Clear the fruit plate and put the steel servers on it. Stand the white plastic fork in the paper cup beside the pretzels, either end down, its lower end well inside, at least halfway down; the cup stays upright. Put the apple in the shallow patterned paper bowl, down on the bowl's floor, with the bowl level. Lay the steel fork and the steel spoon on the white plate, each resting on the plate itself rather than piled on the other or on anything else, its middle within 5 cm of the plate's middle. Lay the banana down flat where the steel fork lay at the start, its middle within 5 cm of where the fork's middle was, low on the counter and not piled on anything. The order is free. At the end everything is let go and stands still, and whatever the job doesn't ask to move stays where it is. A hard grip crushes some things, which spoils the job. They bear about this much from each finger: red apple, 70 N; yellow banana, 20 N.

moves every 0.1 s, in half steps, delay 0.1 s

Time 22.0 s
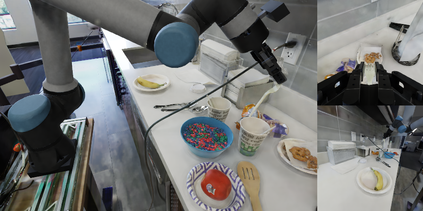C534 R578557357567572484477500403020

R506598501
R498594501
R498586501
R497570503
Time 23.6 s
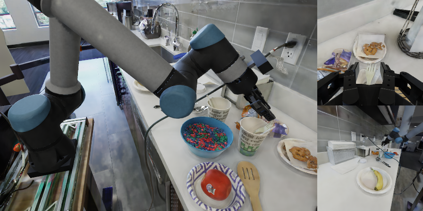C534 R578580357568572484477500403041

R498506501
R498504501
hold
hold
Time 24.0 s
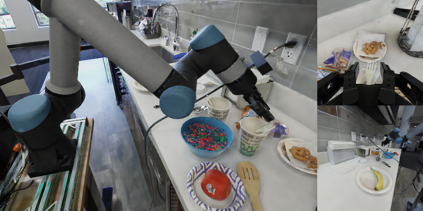C534 R578581357567572484477500403041

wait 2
R490482503
R480462504
R458430511
R443410518
R412424540502496512500
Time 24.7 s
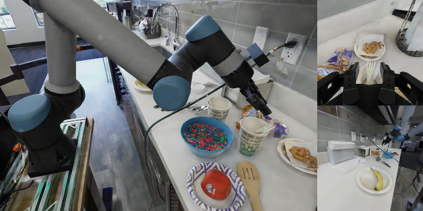C534 R572571359567572484477500403041

R393448558503494523500
R375478575502492532500
R372488580502492532500
R376504592504490533500
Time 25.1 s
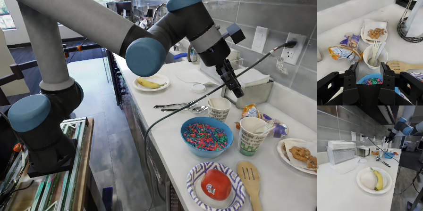C534 R551566371554583488481498402041

R387508602504492533500
R407516617504492533481
R421522625505492535481
R446528636505490535483
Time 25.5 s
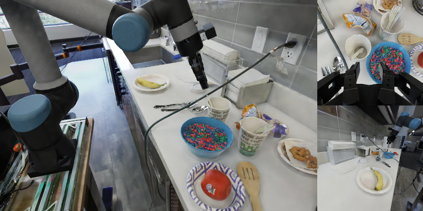C534 R532569391535593493487497401024

R461532639504490533500
R471546639504492533500
R473556635504492533500
R472584612503492536500
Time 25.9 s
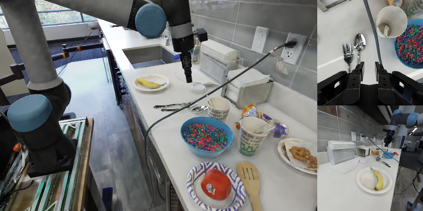C534 R525578415514599497493498400022

R470604594503490536500
R470618558504492533500
R472614538504492527500
R479588519504494520500
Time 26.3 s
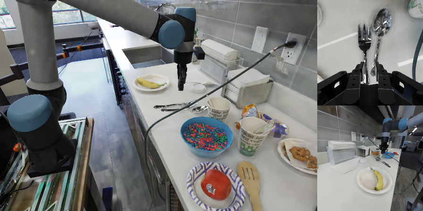C534 R520598428493600499499499400022

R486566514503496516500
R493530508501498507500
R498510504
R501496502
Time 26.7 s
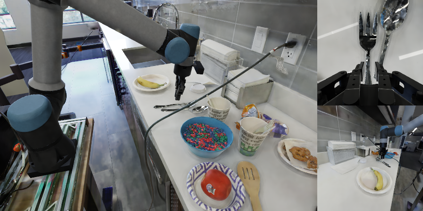C534 R518607430486599500501500400022

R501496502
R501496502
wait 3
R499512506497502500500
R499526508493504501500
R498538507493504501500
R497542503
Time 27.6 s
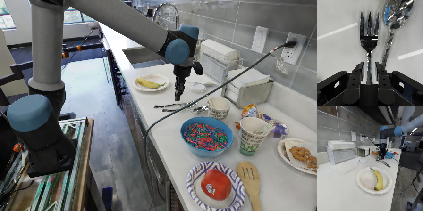C534 R518610431486599497499497400022

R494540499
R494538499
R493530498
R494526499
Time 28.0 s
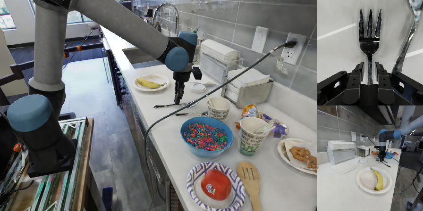C534 R517616431486599497499497400022

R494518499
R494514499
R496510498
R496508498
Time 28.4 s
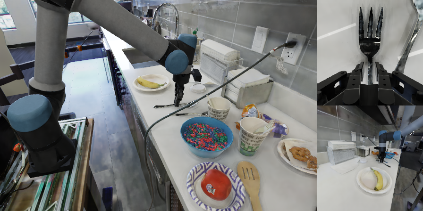C534 R517617431486599497499497400022

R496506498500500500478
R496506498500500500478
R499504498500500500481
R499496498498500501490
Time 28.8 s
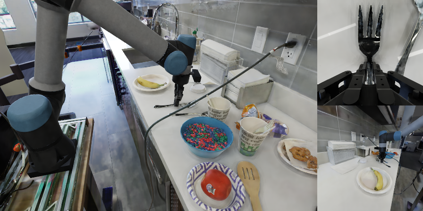C534 R517617431486599497499497400010

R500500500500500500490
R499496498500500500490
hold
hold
